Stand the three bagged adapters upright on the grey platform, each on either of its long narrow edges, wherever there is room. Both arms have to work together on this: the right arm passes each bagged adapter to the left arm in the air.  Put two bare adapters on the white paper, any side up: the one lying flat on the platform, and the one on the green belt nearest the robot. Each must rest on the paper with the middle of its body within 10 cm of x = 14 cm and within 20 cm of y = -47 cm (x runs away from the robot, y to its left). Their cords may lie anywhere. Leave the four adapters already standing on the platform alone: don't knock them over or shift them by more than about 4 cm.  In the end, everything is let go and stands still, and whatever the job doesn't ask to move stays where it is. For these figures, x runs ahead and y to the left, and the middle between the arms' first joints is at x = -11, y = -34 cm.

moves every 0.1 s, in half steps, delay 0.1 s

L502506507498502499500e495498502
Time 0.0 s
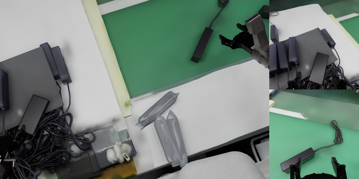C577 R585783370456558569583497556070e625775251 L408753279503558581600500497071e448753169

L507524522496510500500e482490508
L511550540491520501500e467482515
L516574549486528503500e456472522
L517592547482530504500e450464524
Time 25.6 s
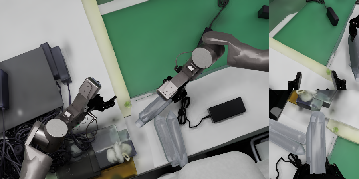C577 R528788309463587467433500574032e629709313 L478773312551562560576500435070e418712197

R500496500
R500496500
R500496500
R500496500
R500496500
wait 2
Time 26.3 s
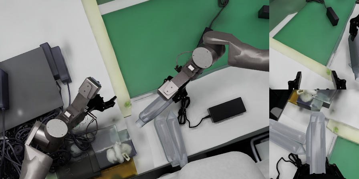C577 R529788309463587467433500575032e628708314 L478773312551562560576500435070e418712197

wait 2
R495500502e495500502
R487504512498498499490e479498509
R472508524496496499490e460496517
R461514537496494499490e438496524
R450514543497494497490e423494524
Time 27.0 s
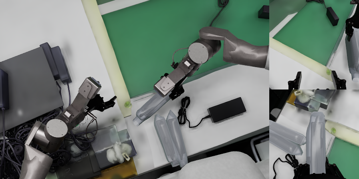C577 R524789313464586463431502573032e621708316 L478773312551562560576500435070e418712197

R441512549497492497490e410492524
R432508551499492497490e401490519
R429504553503492499490e400490512
R431498549504492500490e404490505
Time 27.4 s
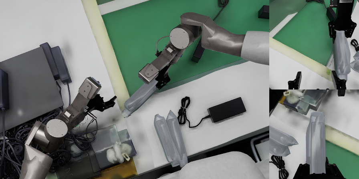C577 R509789323467586460427504568032e602706319 L478773312551562560576500435070e418712197

R435494542506492500490e413492499
R442490536506492502490e425494495
R452490525506494502490e440494495
R470496517e463496495
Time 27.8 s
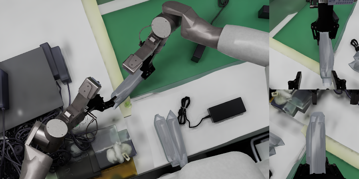C577 R500787329467586461424500565032e591705319 L478773312551562560576500435070e418712197

R489500507e484498498
hold
hold
hold
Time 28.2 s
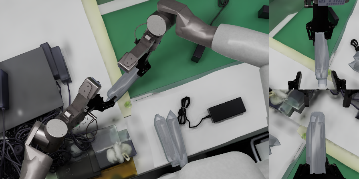C577 R498787330468587462424500565032e588705319 L478773312551562560576500435070e418713199

hold
L513502511e499504515
L546506536e495514554
L575510551e496524584
L570508541e501522573
L536504518e502510535
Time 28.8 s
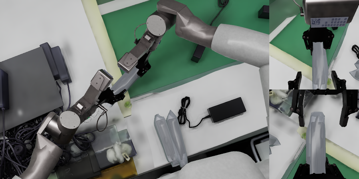C577 R498787330468587462424500565032e587705319 L489775319551562560576500435070e417715208

L506502507
L495502502
L495502502
L496502500
L496500500
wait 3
R500476500
R500452500
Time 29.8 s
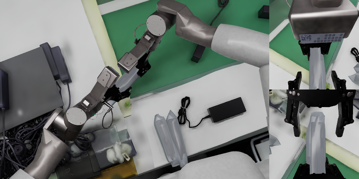C577 R498786330468587462424501565032e588703319 L490775320551562560576500435070e417716211

R497438501
R499436504
R499462504
R499484504e499482497
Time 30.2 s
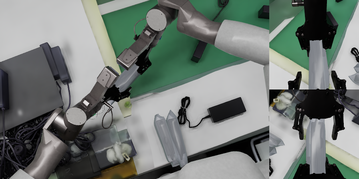C577 R498776330468587462424500564032e588699319 L490775320551562560576500435070e417716211

Re497488497
hold
hold
hold
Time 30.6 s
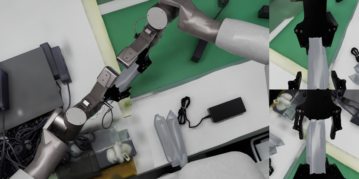C577 R498776330468587462424500565032e588697318 L490775320551562560576500435070e417716211

L500500500502500501460
L500500500502500501460
L503500499501500498460
L503502499501500498461
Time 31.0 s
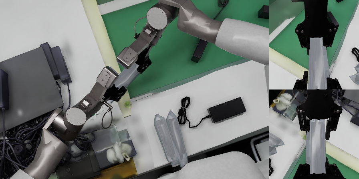C577 R498776330468587462424500565032e588697318 L490775320551562560576500435032e417716211

L502500501500500500469
L500500500500500500469
L500500500500500500469
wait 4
R500500500500500500523
R500500500500500500523
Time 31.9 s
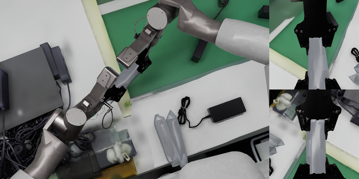C577 R498775330468586462424500565033e588697318 L490775320551562560576500435032e417716211

R502500501500500500520
R502502501500500500505 L499496502
L499496502
R501502503 L499498502
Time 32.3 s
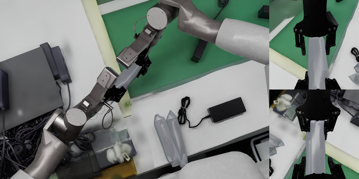C577 R498775330467586462424500565053e589696318 L490775320551562560576500435032e417716211

hold
R509476510
R515450516
R515434523
R512432524
R507458515e498468493
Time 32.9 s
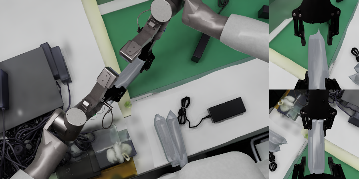C577 R501765333468586461424501564053e590693318 L490775320551562560576500435032e417716211

R502484507e496478494
R503504503
hold
hold
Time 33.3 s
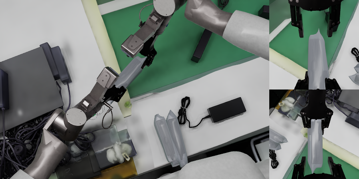C577 R501763334467586462424500565053e590690317 L490775320551562560576500435032e417716211

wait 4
L483500511500494500490e501500498
L435500536501476498490e500498494
L368504562503450497490e499496485
L299510568503428499490e500494477
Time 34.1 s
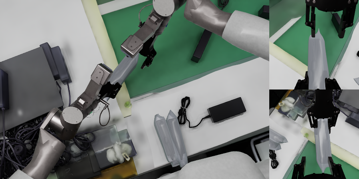C577 R501763334467586462424500565053e590690317 L478775327541560569586500449032e417715209

L252516552500416500490e499492474
L224516525498410499490e500492472
L222516490497412501490e500492472
L249516462497420503490e501494475
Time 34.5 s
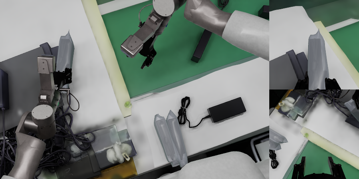C577 R501763334467586462424500565053e590690317 L425777333494560580600499509032e417714204

L304514448495436502490e501496481
L381512458496462500490e500498487
L454506481498484499490e500498496
L491502496
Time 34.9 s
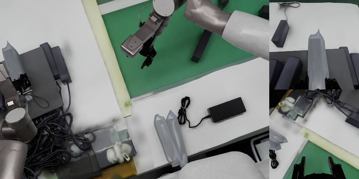C577 R501763334467586462424500565053e590690317 L398779326469562573592500539032e417713201

hold
hold
L503504499
L503504499
hold
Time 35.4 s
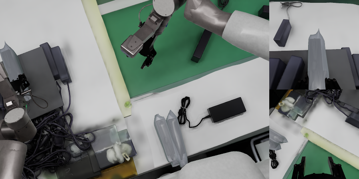C577 R501763334467586462424500565053e590690317 L397779326469562572592500539032e417713201

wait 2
R503510493503494499500e498500499
R509538471507476498500e491506501
R517574442510454495500e480514501
R530604413508436495500e472524500
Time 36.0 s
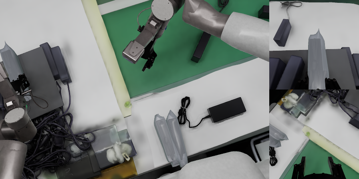C577 R504773327477589461411497546053e588692317 L398779326469562572592500539032e417713201

R546618393504424495500e470528501
R562616380500418496500e470532500
R572602377493418495500e470532500
R574582387489426496500e473528498
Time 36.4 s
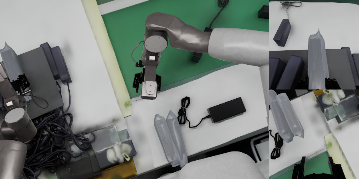C577 R516793305504589455401499490053e582697317 L398779326469562572592500539032e417713201

R565560411489442496500e477522498
R544536444491464496500e485514499
R520516475494486498500e494508500
R505504493
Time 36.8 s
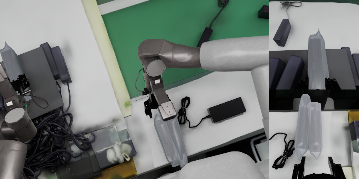C577 R523800295516587452405500469053e579699317 L398779326469562572592500539032e417713201

R501502498
hold
hold
R500504500500500500516
R500508500500500500516 L500502500
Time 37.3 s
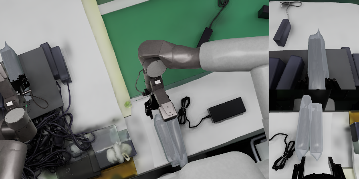C577 R524800295516586452405500469059e579700317 L398779326469562572592500539032e417713201

R500510500500500500511
R501510498
R501510498 L499502502
R500510500
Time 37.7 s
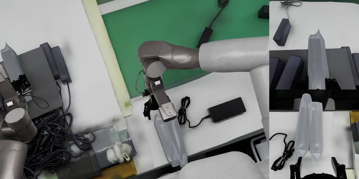C577 R524802295516586452405500469069e579701317 L398780326470562572592500539032e417713202

R500510500
R500510500500502500500 L498502499
R500512500
R500512500
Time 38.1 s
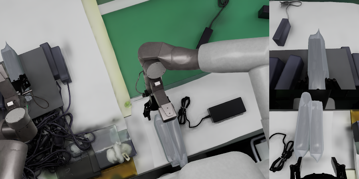C577 R524804295515586452405500469069e579702317 L398780326469562572592500539032e417713202

R500510500 L497502501
R500510500 L497502501
R500508500 L502502501
R500508500 L502502501
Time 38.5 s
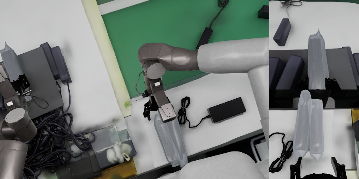C577 R524806295515586452405500469069e578703317 L397780326469562572592500539032e417714202

R500510500 L502504501
R500510500 L502504501
R500510500
R500510500
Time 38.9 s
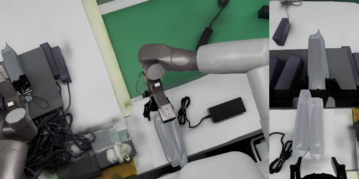C577 R524807295515586452405500469069e578704317 L398781326469562572592500539032e417714202

R500510500 L500502500
R500510500
R500510500 L500504500
R500512500
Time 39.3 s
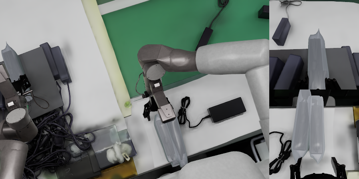C577 R524809295515586452405500469069e577706317 L398781326469562572592500539032e417714202

R500512500 L500504500
R500510500
R500510500e507514503
R500508500e507512503
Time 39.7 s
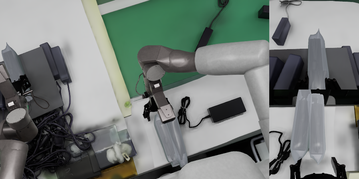C577 R524811295516587453405500469069e577707317 L398782326469562572592500539032e417714202

L500504500
L500506500
L500508500
L500508500
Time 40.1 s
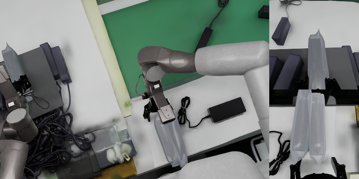C577 R524811295516586452405500469069e577708317 L398782326469562572592500539032e417714202

L500508500
L501508498
L501508498
L501510498
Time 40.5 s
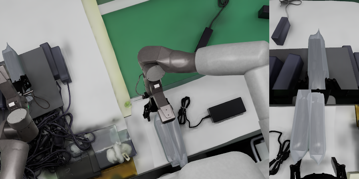C577 R524811295515586452405500469069e578708317 L398783326469561573592500539032e417714203

L500500500
L500500500500500500490
hold
hold
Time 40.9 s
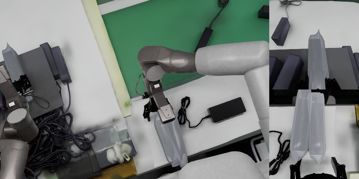C577 R524811295515586452405500469069e578708317 L398783326469561573592500539032e417714203

hold
R502500494
R504500491
R505498487
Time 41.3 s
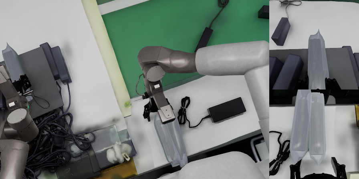C577 R524812294515586452405500470069e578708317 L398783326469561573592500539032e417714203

R505498487
R505498487
R505500487
R505500487
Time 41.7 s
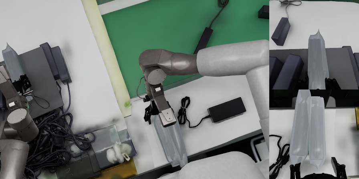C577 R525811292515586452405500470069e579708317 L398783326469561573592500539032e417714203

R505500487
R506498483
R507500481
R506500483
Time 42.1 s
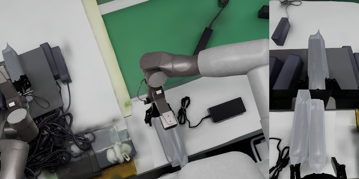C577 R525811290515587453405500470069e580707317 L398783326469561573592500539032e417714203

R507500481
R506500483
R506500483
R508500484e512504502
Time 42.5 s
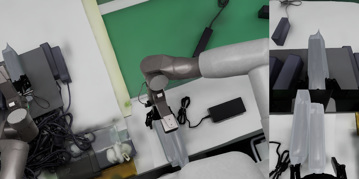C577 R526811287515587453405500470069e580707318 L398783326469561573592500539032e417714203

R509500482e512506502
R508500479
R506500479
R502500488
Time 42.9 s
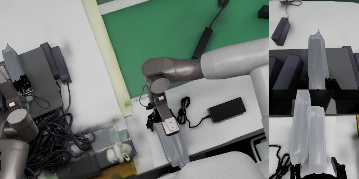C577 R527812284515587453405500470069e582707318 L398783326469561573592500539032e417714203

R501498498
hold
hold
hold
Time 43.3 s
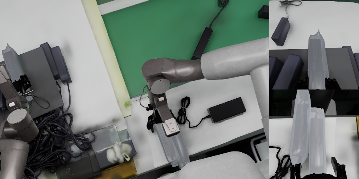C577 R527811284515586452405500470069e582707318 L398783326469561573592500539032e417714203

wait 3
R500500500500500500460 L500500500500500500517
R500500500502500501460 L500500500500500500517
R501500498500500500460 L500500500500500500515
R501500498500500500461
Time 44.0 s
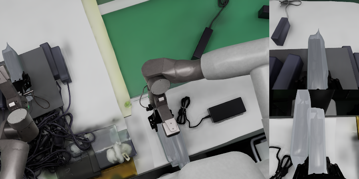C577 R527811284515587453405500469032e582707318 L398783326469561573592500539047e417714203

R500500500500502500469
R500500500500500500469
R500500500500500500469
R500478500 L498488499
R500458500 L500474500
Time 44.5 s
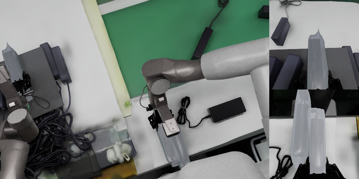C577 R527810284516586452405500470032e582705318 L398783326469561573592500539047e417714202

R497428503 L499456502
R497412503 L499446502
R496404505 L499442502
R498406506e508414484 L499442502
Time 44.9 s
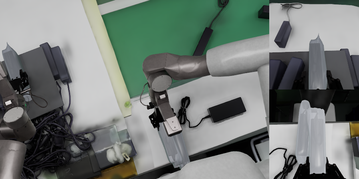C577 R527795284516586452405501470032e585697318 L398774326469561573592500539047e417713201

R496442505e499438487 L499464502
R499480508 L499484502
hold
hold
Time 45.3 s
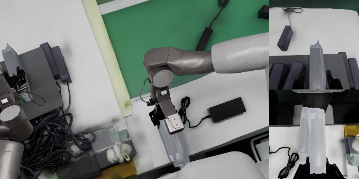C577 R527788284515587452405500470032e585689316 L398769326469561573592500539047e418712200

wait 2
R490502509500508500490e502502501
R461502537502530501490e499510502
R424504576502558501490e499518504
R402504615501578503490e498526506
R400504646501590503490e497532507
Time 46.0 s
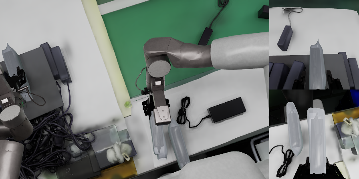C577 R514788298497587451400500505032e585692317 L398769326469561573592500539047e418712200

R414500660502590501490e498534506
R437498658500582500490e498532506
R458496629497566501490e499526504
R477496583499542502490e499516502
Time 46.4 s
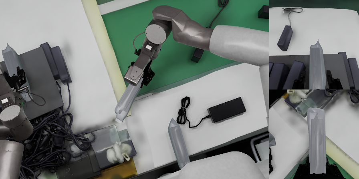C577 R501788327471587460419501559032e584697318 L398769326469561573592500539047e418712200

R491498535499516502490e502506501
R497498507
hold
hold
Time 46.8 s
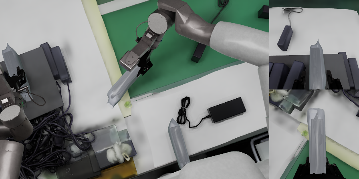C577 R500787332468587462423500564032e584699318 L398769326469561573592500539047e418712200

hold
L520500510500506500500e499500504
L578500531502526501500e499498515
L659502555506552502500e497494526
L727506555506572500500e497490537
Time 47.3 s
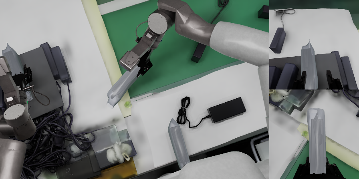C577 R500787332468587462423500564032e584699318 L412769332482559578597500523047e417711203

L770510533504586500500e498484546
L784514493499592502500e500480547
L769518453497590503500e500476545
L729520425495580502500e502474539
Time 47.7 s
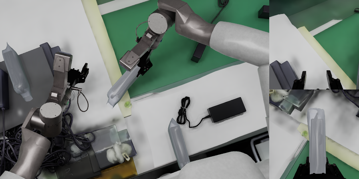C577 R500787332468587462423500564032e584699318 L467772332531559574592501461047e417708210

L669520420495562502500e503476531
L600514443495538502500e501484520
L540506474497516501500e501494509
L508502495
